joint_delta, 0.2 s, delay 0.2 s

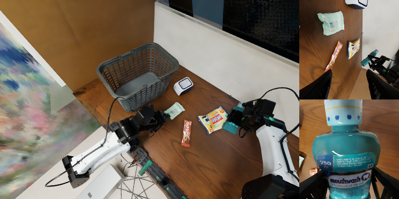R joints 17 118 104 -49 -7 7, 479 -79 156, 41 24 -88, 26 -96 -14, 67. L joints -10 19 23 -35 9 -86, 208 188 179, 81 -29 -51, 48 -16 86, 59. Camera -44 64 819, 38 36 -85, 69 -72 0

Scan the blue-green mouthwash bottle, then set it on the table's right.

R432466476424490501493 L500500500500500500499
